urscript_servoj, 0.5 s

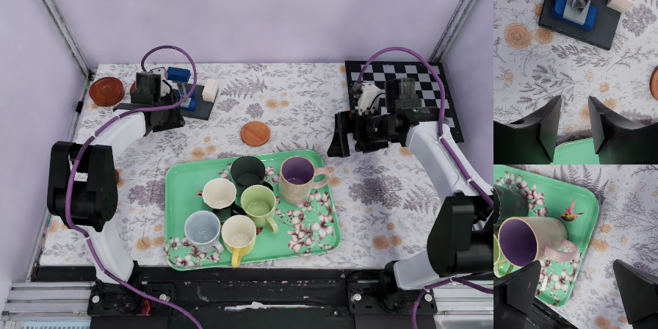R joints 2 85 67 -41 -29 -8, 329 -212 161, 43 51 -75, 40 -85 -35, 89. L joints -7 106 73 -14 2 -16, 466 231 95, 67 -12 -73, 6 -98 21, 32. Camera -182 7 948, 51 2 -86, 0 -100 -3
servoj([0.0409, 1.4757, 1.1643, -0.7207, -0.5142, -0.1366]) # right
rq_move(0) # right
servoj([-0.1281, 1.8465, 1.2751, -0.2508, 0.0371, -0.2760]) # left
rq_move(163) # left

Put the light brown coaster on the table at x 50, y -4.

servoj([-0.3113, 1.8710, 1.2639, -0.1643, -0.0028, -0.1903]) # left
rq_move(162) # left
